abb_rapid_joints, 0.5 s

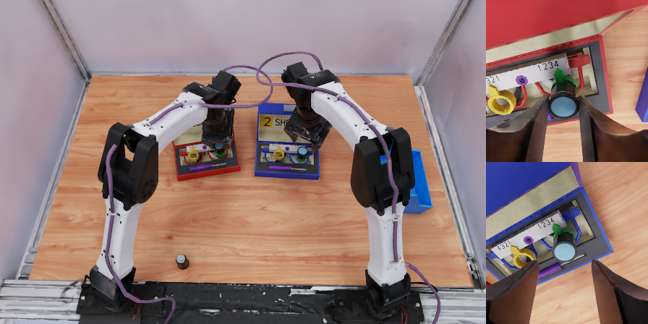R joints 23 122 109 -67 16 54, 407 -150 102, 27 -19 -94, -53 -85 2, 55. L joints -29 125 105 -52 -9 -24, 419 91 67, 34 -2 -94, -6 -100 0, 29. Camera -184 -10 942, 53 3 -85, 3 -100 -2
T_ROB_R: MoveAbsJ [23.4,122.1,108.5,-66.6,15.7,54.4], vmax, fine, tool0;
T_ROB_R: g_MoveTo 55.4;
T_ROB_L: MoveAbsJ [-29.2,125.4,105.4,-52.0,-8.9,-23.5], vmax, fine, tool0;
T_ROB_L: g_MoveTo 29.2;

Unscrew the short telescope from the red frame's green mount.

T_ROB_R: g_MoveTo 55.8;
T_ROB_L: MoveAbsJ [-30.0,130.6,111.0,-61.4,-17.0,-51.8], vmax, fine, tool0;
T_ROB_L: g_MoveTo 12.2;
